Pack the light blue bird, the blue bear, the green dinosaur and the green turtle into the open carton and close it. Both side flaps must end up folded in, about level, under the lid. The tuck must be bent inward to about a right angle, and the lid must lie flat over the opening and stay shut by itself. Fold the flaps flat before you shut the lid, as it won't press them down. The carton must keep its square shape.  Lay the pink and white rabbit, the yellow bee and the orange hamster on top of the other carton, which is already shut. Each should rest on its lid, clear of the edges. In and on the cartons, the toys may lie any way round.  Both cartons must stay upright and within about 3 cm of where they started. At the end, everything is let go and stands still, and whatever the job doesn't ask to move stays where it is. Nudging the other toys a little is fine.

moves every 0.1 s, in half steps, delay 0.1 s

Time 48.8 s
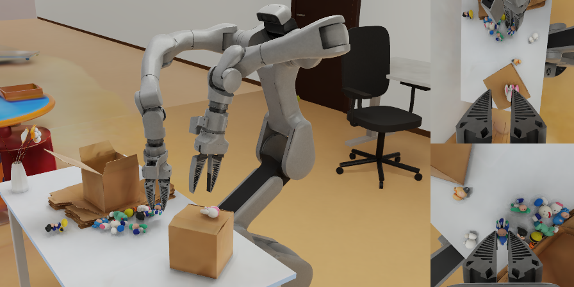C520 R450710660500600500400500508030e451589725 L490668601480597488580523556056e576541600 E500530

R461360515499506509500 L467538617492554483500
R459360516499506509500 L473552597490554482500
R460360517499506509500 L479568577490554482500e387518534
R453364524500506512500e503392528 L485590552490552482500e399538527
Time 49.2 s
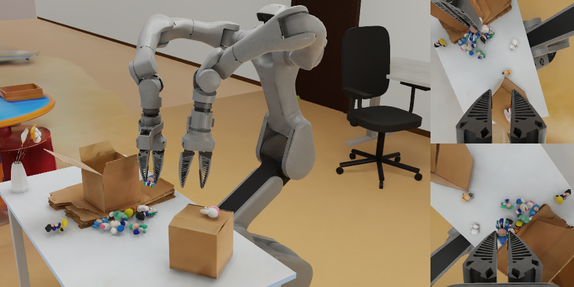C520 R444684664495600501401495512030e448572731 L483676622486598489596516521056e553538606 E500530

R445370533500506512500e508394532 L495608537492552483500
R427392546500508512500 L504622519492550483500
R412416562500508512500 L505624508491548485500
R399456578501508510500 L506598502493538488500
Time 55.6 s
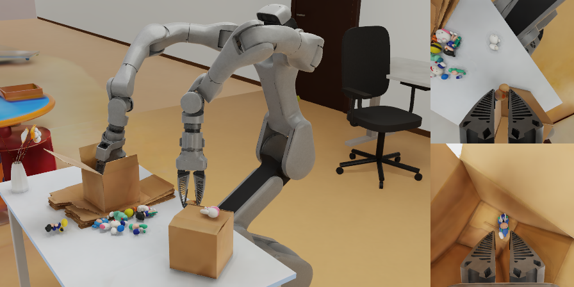C520 R396705694475597505407474528042e443582749 L483695630499597477600500493039e527549617 E500530

R528362490501486498500 L507420500501440506500e523490484
R528362490502472497500 L510424495502440504500e520494484
R530362486503462495500 L513436487501438503500
R534364481503456495500 L510444480501438503500
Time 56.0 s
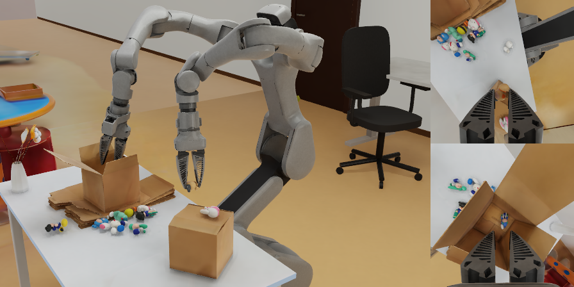C520 R403680692477597503404477515042e443566753 L483678631504598479594503534039e531545615 E500530

R542392453504452493500 L517460470503440502500
R551418426504448491500 L500456460500442507500
R556460396504448491500 L499464447500440507500e516454520
R555492383504450493500 L497472438500442507500
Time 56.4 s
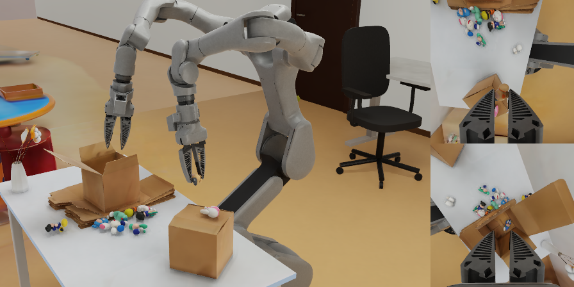C520 R411662681483599499403483481042e447554750 L487671626511598485572503570039e534540616 E500530

R554526380504452493500 L496484433500442507500
R555550386505452492500 L511498424501440506500e514494493
R550580404507450490500 L510502418501440506500e513492494
R548602419507448490500 L498500418502442508500
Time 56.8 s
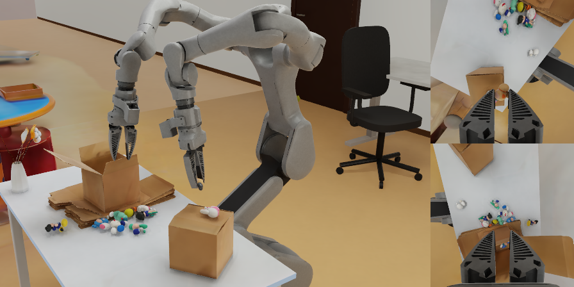C520 R420666658488599497415488449042e450556734 L489670612513599490537504593039e537538616 E500530

R541622443507452490500 L501504417503442507500
R536632459507454490500e504612460 L504508420503440507500
R534634470507456490500e510622466 L505512422503442507500e494504501
R538636475506460487500 L505514422503444507500e490508505
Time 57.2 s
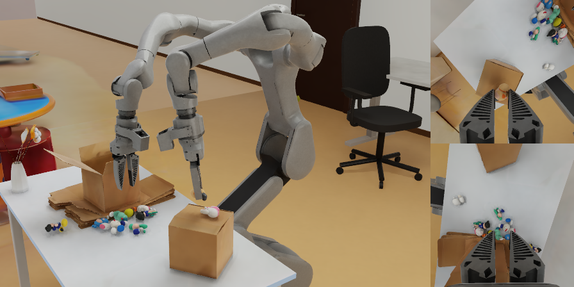C520 R425688646494600498436494423042e452573723 L492672595513599497496504600038e538540613 E500530

R531606482505468489500 L492520442502460508500
R525580487504476493500 L493536460501472506500
R516542494502488497500 L501550484502484501500
R512518500 L503554495500492500500
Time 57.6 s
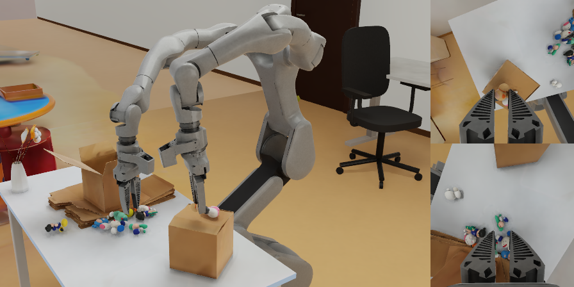C520 R429706641499600500452499412042e456590717 L492677584509600500471503596038e536543613 E500530

R503504502 L501534503e488512504
R503502502 L501514506e491502506
R503502502 L495500508
R503502502 L496498507
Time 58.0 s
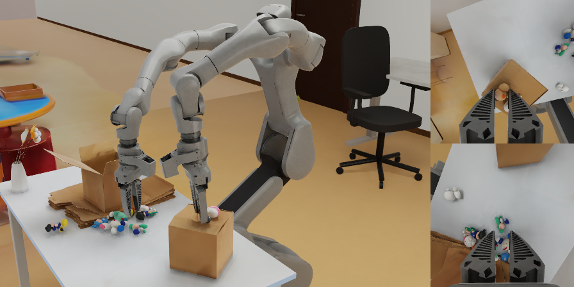C520 R430707641499600500453500412042e457592717 L492683583510600500469503595038e534546613 E500530

L496500507
L496500507
L498500503
hold
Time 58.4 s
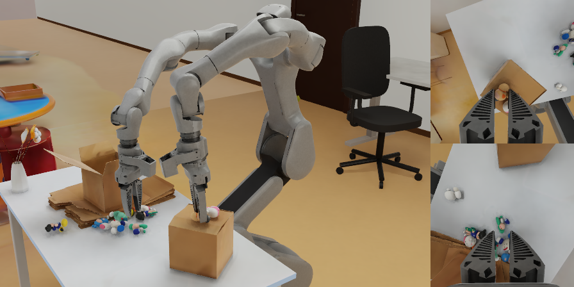C520 R430707641500600500453500412042e457592717 L492683584510600500469503595038e534546613 E500530

hold
hold
hold
R498522503500506500507 L500500500500500500514
R497544508498510499507 L500500500500500500513
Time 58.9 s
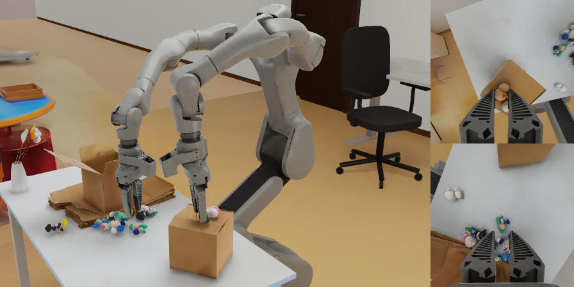C520 R430708641500600500453500412043e457593717 L492683584509600500469503595040e534546613 E500530

R499552509498510499500 L500500500500500500509
R497546508500508500500
R498542503
R499542502
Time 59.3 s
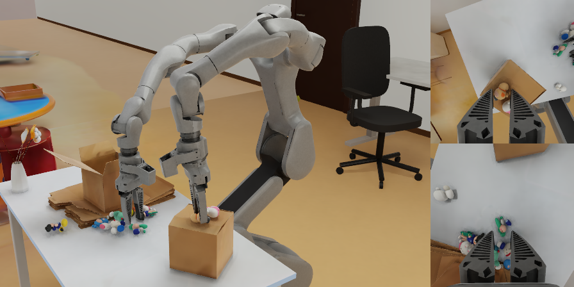C520 R430716642500600500448500414048e459599717 L492683584509600500469503595050e533546613 E500530

R501538503 Le493494510
R501534503 Le493494510
R501522503 L493498503
R501510503
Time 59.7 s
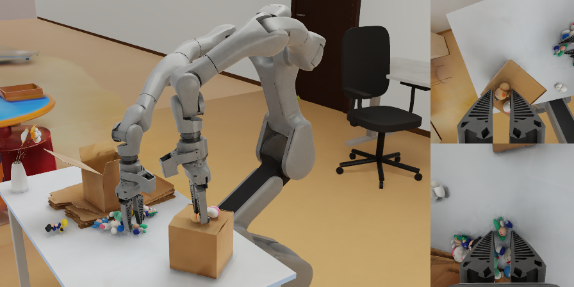C520 R430723642500600500448500415048e462605715 L492683584509600500468503595050e533545614 E500530

hold
L504502500
L504502500
hold
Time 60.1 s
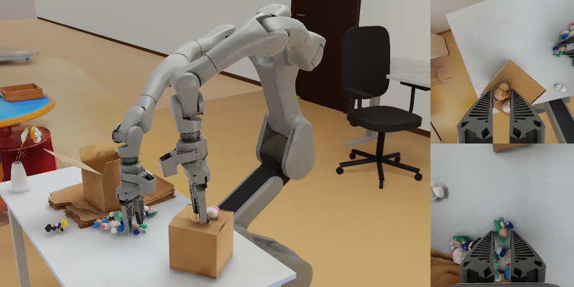C520 R430723642500600500448500415048e463606715 L492683584509600500469503595050e533545614 E500530

hold
R500500500500500500495
R500500500500500500495
R500500500500500500490
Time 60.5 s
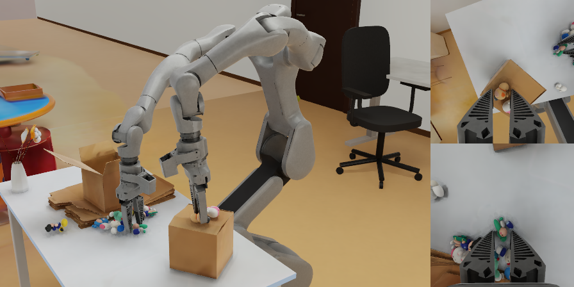C520 R430723643500600500448500415044e463606715 L492683584510600500469503595050e533545614 E500530

R500500500500500500490
R500500500500500500490
R500500500500500500490
R500500500500500500490
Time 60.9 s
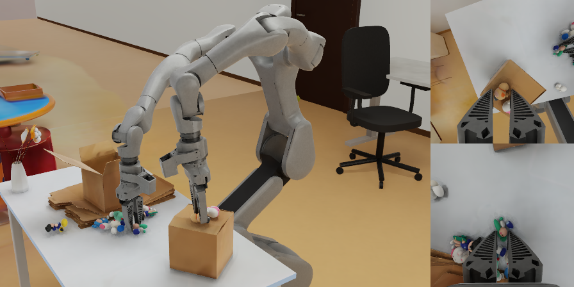C520 R430723643500600500448500415028e463606715 L492683584510600501469503595050e533545614 E500530

R500500500500500500490
R500500500500500500490
R500500500500500500495
R500500500500500500495
